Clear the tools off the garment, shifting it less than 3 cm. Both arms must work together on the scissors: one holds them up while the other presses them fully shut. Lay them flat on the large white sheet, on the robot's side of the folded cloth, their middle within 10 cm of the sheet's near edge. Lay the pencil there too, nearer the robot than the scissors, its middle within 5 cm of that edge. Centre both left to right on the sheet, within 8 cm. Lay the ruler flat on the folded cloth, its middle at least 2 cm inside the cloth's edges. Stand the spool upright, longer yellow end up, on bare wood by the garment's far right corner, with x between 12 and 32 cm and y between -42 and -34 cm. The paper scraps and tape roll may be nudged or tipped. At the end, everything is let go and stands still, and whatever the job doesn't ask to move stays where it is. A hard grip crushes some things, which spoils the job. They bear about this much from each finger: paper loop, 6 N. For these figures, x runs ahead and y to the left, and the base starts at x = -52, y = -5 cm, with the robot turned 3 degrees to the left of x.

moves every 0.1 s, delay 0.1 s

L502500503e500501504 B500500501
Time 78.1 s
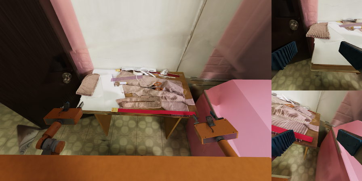C552 R598657330502536593595470509088e614639184 L404660351501539592600499499089e401651208 E500550

R502497501 L509500511498503501500e499504516
R502497501 L519501520496506502500e499507530
R502498501 L529498529495509503500e499508544
R501498501 L539496533493513504500e500508556
R501499501 L547490535493517506500e500505564
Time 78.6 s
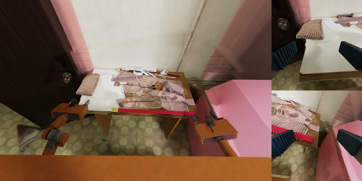C552 R598657330502536593595470509088e614639184 L414662359510547588599502488089e402653220 E500550

L553484534494521508500e500501570
L555479530494524511500e500495573
L554475524495526512500e501489574
L550471517496527513500e501484570
L542470510497526514500e500481565
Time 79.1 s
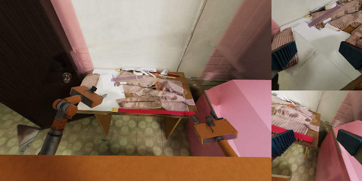C552 R598657330502536593595470509088e614639184 L444655371535563570582515445089e403652255 E500550

L534471506499523514500e500479556
L525476503500520512500e499480545
L516481501500515509500e499483533
L506487501500508506500e499489520
L501494502501503503500e499495508
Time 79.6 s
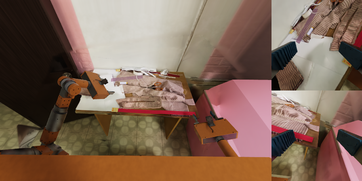C552 R598657330502536593595470509088e614639184 L459644372544572553553527419088e404644279 E500550

L499498502
L498499501
L497499501
L498499501
hold
R500500502e500501503
R498501507498499500500e501505510
R495503514496498499500e501510521
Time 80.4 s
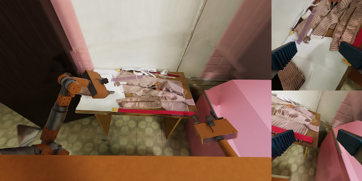C552 R598657330502536593595470509088e614640186 L459644372544573553550529419088e404643280 E500550

R493503522496497498500e501515531
R489502528494495498500e501517540
R485500531493493498500e502518549
R481495534493490497500e502516556
R477491534493488496500e502513562
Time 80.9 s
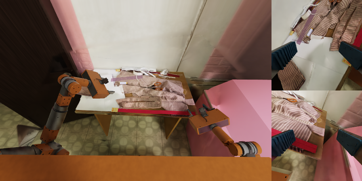C552 R592659343495547588592469523088e615647205 L459643372544573553551529419088e404643280 E500550

R474485533493486496500e502509566
R471480530493484495500e502505569
R471475526494482494500e502499569
R472472521495480493500e502494567
R475469516497480492500e502490563
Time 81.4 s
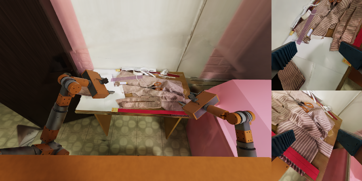C552 R577652357475561575577466554088e616650239 L459643372544573553551529419088e404643280 E500550

R478468511497481492500e502486558
R482469506498482493500e502484553
R486471503499484493500e502484544
R490477501499487494500e501485536
R493481501500490495500e501488527
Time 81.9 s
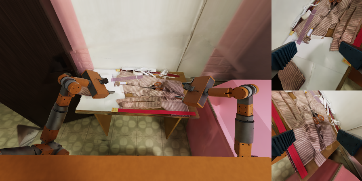C552 R567638359461570560549461578088e617644266 L459643372544573553551529419088e404643280 E500550

R497489500500494497500e501492515
R499495500e500497506
hold
hold
hold
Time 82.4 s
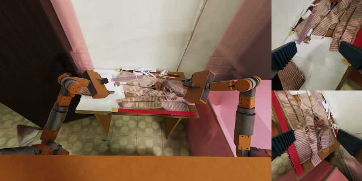C552 R566633360459571557542459581088e617641273 L459643372544573553551529419088e404643281 E500550

hold
B504503500
B508506499
B512508498
B515510497
B515511497
B515512497
B515512497
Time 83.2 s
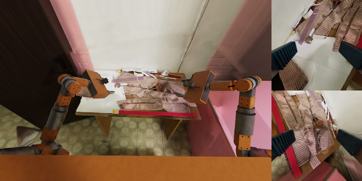C551 R565636364459571557542459581088e617643277 L459646377544573553550529418088e403645286 E500550

B515512497
B515511497
B515511497
B515511497
B515511497
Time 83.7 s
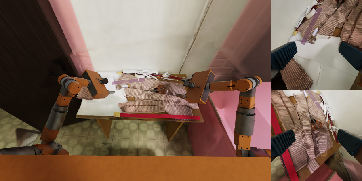C550 R564633368459571557541459581088e616641282 L457643380543573553551529419088e402643288 E500550

B516512497
B516512497
B516512497
B515512497
B515511497
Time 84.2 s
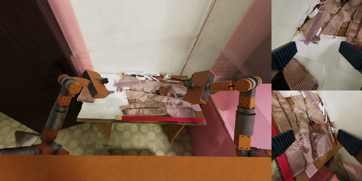C551 R564632364459571557542459581088e616639277 L457642376544573553551529419088e402641284 E500550

B515511497
B515511497
B515511498
B515512497
B515512497
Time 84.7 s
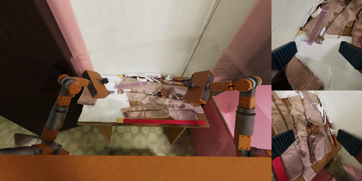C550 R566632365458571556541459582088e619639278 L459642376543573553552529419088e405641283 E500550

B515512497
B516512497
B516511497
B516511497
B515511497
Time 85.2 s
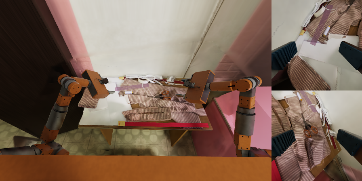C551 R566631365458571557541459582088e619638279 L460641376543573553551529419088e405640284 E500550

B515511497
B515512497
B515512497
B515512497
B515512497
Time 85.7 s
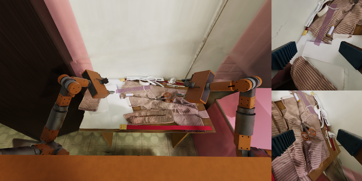C551 R564635363459571557542459581088e615643276 L457646375544573553550529418088e402645284 E500550

B515511497
B515511497
B515511498
B515511497
B515512497
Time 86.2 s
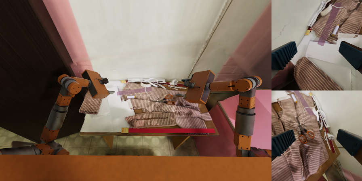C550 R568630363458571557541459581088e620637277 L461640375543573553551529419088e406639283 E500550

B515512497
B516512497
B516512497
B516511497
B515511497
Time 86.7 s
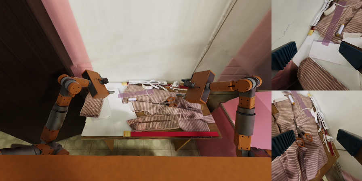C551 R566632363459571557542459581088e618640276 L459643375544573553551529419088e404642284 E500550

B515511498
B515512497
B515512497
B515512497
B515511497
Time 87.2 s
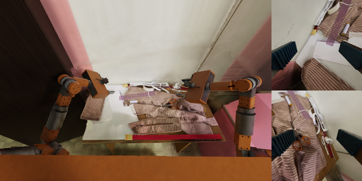C551 R566633363459571557542459581088e618640276 L460643376544573553550529419088e404643284 E500550

B511508498
B507506499
hold
hold
hold
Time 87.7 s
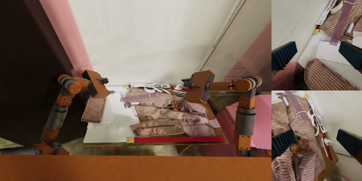C551 R566629363459571557542459581088e618637276 L460640375544573553551529419088e404639283 E500550

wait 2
R499504502499499498500e498499504
R498515507495495494500e493495513
R496529510489490490500e487491524
R494535510486485486500e482486533
R492537507483481484500e479481538
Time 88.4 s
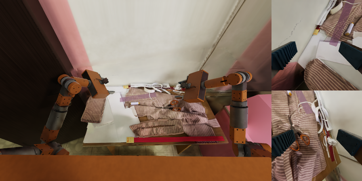C551 R566639365463582543528465590088e614634283 L460640375544573553551529419088e404639283 E500550

R493533502482479484500e478477540
R496525498482479485500e478476537
R498517495483481487500e480476533
R499509494487485490500e485479525
R500503496492491494500e491487515
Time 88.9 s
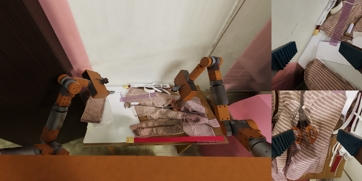C551 R564654364479598502486495599088e605624300 L460640375544573553551529419088e404639283 E500550

R500500499497497498500e496494507
hold
hold
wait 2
L503502501499500500500e501499502
L511507502496503501500e505495508
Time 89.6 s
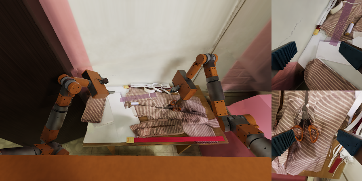C551 R565655363482598497481500598088e603621303 L460640375543573553551529419088e405638284 E500550

L521513503494506503500e509490517
L530516504492508506500e513486524
L535520502490510508500e516481529
L537520501489512509500e519476532
L535520499488512510500e520472534
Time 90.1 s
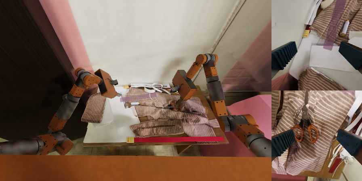C551 R565655363482598497481500598088e603621303 L473649376541584535536520409088e411632295 E500550

L530517497488511511500e521469534
L523514496488511513500e522466532
L517511496489510513500e522465530
L510507497491508513500e520466526
L504503497492506512500e518469521
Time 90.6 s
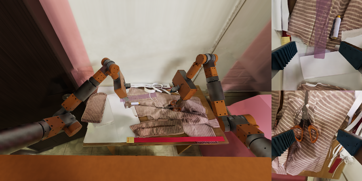C551 R565655363482598497481500598088e603621303 L486659373525597507515504401088e421616310 E500550

L501500498493504510500e515473517
L499499499496503508500e511479512
L499499500498502505500e506488507
Le502495502
hold
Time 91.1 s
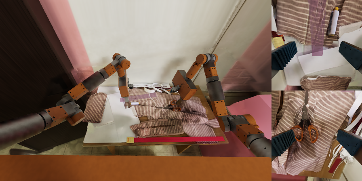C551 R565655363482598497481500598088e603621303 L486660372511599497509497400088e427605317 E500550

hold
hold
hold
R500502501500500500460 L499504499500500500463
R501503501500500500460 L498507499500500499463
R501504500500500500460 L498508499500500499472
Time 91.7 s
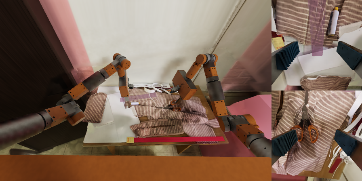C551 R565655363482598496481500598073e603621303 L486660372511599497508496400073e428605317 E500550

R501503500500500500472 L499505500500500500485
R501502500500500500484 L499505499500500500495
R501502500500500500494 L499506499
R501503501 L499506499
R501502501 L499505500
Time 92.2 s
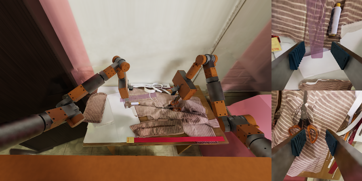C551 R565656364482598497481500598040e603621303 L486663371512599497508496400053e427607316 E500550

R501502500 L499504499
R501502500 L499504499
R501502500 L499504500
R500502500 L499504500
R500502500 L499504499
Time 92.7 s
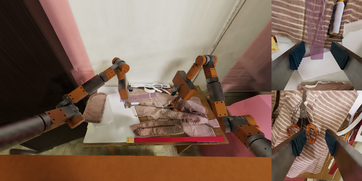C551 R565657364482598497481500598039e603622303 L485665371512599497508496400053e426608316 E500550

R501502500 L499504499
R501502500 L499504500
L499504500
R501502501 L499502500
R501504501
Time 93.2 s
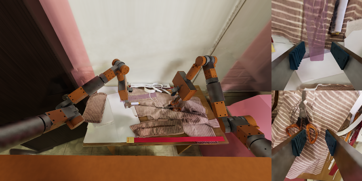C551 R565658364482598497481500598039e603622302 L485667371512599497508496400053e426609315 E500550

R501504500e495502498
R501502500e495502499
hold
hold
hold
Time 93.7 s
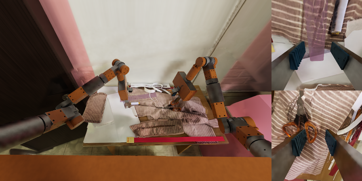C551 R566659365483598497481499598039e602623302 L485667371512599497508496400053e426609315 E500550

hold
L499504500
L498508501
L499508501
L500507500
L500505499
L500503499
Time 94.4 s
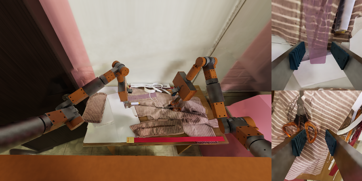C551 R566659365483598497481499598039e602623302 L484671371512599497508496400053e426610315 E500550

L500502500500499500460
L500501500500499500460
L500500500500500500460
L500500500500500500465
L500500500500500500465
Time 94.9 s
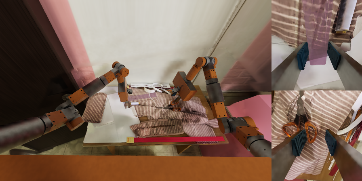C551 R566659365483598497481499598039e602623302 L484671371512599498509497400036e425610314 E500550

L500500500500500500465
L494498500
L488496499
L491497499
L492499499
L488500499
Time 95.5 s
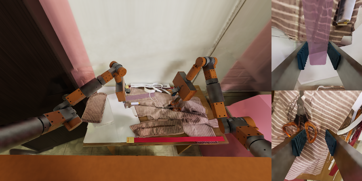C551 R566659365483598497481499598039e602623302 L481670371511599498509497400036e422611314 E500550

L486500498
L485500498
L486500499
L487500499
L488499499
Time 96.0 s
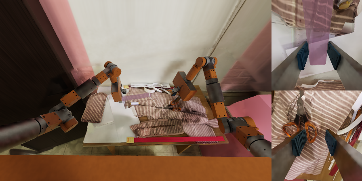C551 R566659365483598497481499598039e602623302 L474670370512599498509497400036e417613313 E500550

L489499499
L494500499
L496495499
L496489499
L496487500
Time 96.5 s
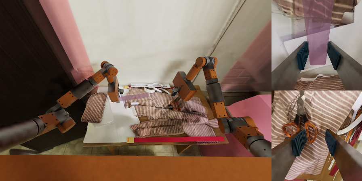C551 R566659365483598497481499598039e602623302 L470669369512599497508496400036e413614313 E500550

L496486500
L495486500
L495487500
L497491501
L499496501
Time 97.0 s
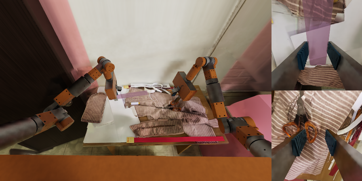C551 R566659365483598497481499598039e602623302 L468662369512599498508497400036e412613314 E500550

hold
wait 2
L499498499500497500490e502503498
L494495495501489500490e506513490
L486492490502479501490e511524479
L474492484501469501490e516532470
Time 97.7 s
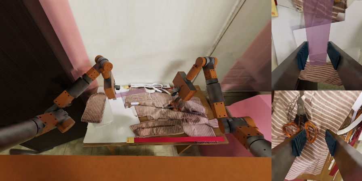C551 R566659365483598497481499598039e602623302 L464659369510599501521498402036e413616311 E500550

L461494476500460500490e518536462
L449499465498453500490e519537457
L442504454495450500490e519533456
L445508447493452500490e518527459
L457509451493461501490e514519466
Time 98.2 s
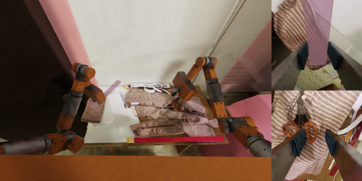C551 R566659365483598497481499598039e602623302 L438657352505600503586497450036e421633292 E500550

L475506467495476501490e509511479
L491503486498491500490e504504491
L499501497
hold
hold
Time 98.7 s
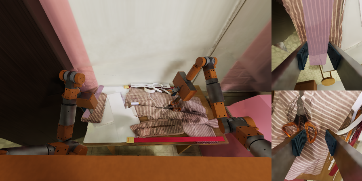C551 R566659365483598497481499598039e602623302 L428659340504600499597496478036e425637283 E500550

hold
R500504500500500500480 L502505500
R500507499500500500480 L503511500
R500507499500500500489 L504514499
R500505499 L503510499
R500507499 L501507499
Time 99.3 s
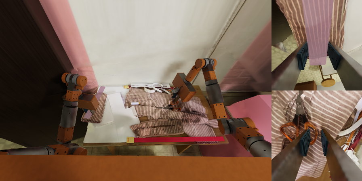C551 R566661364482598497481500598021e602624301 L430664340504600499597496478036e425639281 E500550

R499510499 L500506500
R499512499 L500504500
R500513499 L500502500
R501509499
R501504499
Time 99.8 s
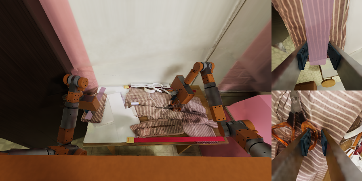C551 R566666364482598497481499598021e602625299 L430666341504600499597496478036e425639280 E500550

R500501500499500500480 L500501500500500500517
R500501500499500500480 L500500500500500500517
R500500500500500499489 L500500499500500500513
R500500499500500499492
R500500499500500500492
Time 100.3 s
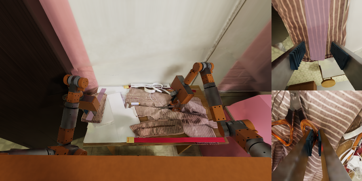C551 R566667364483598497481499598009e602625299 L430666340504600499597496478052e425639280 E500550

R500500500500500500492
hold
R500496500 L500494500500500500508
R500492500 L500488500500500500508
R500490500 L500485501
R500490501 L500486501
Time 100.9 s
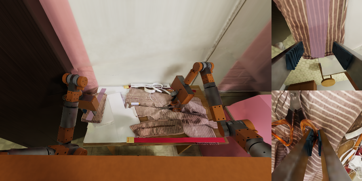C551 R566666363483598496481501598009e602625299 L430663340504600499597496478060e425639281 E500550

R500489501 L500486501
R500489501 L500485501
R500490501 L500485501
R500494501 L501492501
R500495501 L501498501
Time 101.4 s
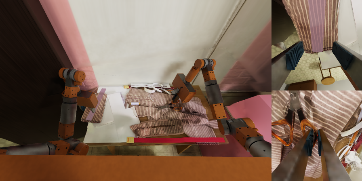C551 R566662363483599496481501598009e602624301 L430656340504600499597496478060e427636285 E500550

R500494500
R500493500
R499494501
R499494501
R500495501
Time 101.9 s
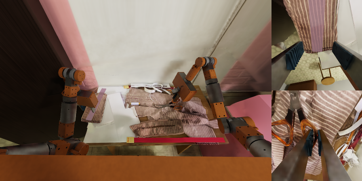C551 R566659363483599496481501598009e602623302 L430655341504600499597496478060e427636286 E500550

R500495501
R500495500
R500495500
R500496500
R500496501
